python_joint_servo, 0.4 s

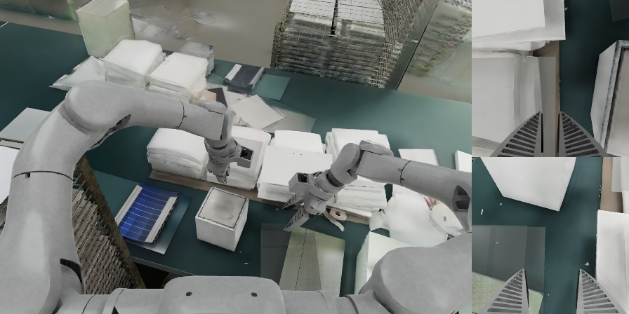R joints 2 -67 -114 -100 34 -18 48, 474 -206 49, 3 41 -91, 100 -6 1, 71. L joints -22 11 127 -86 -52 40 -33, 589 4 117, 25 -6 -97, -93 25 -26, 21. Camera -109 -4 982, 67 -3 -74, -1 -100 3
right.servo_j([0.033, -1.170, -1.984, -1.750, 0.597, -0.322, 0.832])
right.gripper.move(0.071)
left.servo_j([-0.387, 0.199, 2.219, -1.500, -0.901, 0.704, -0.577])
left.gripper.move(0.021)

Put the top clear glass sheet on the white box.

right.servo_j([0.034, -1.178, -1.986, -1.764, 0.597, -0.330, 0.832])
right.gripper.move(0.075)
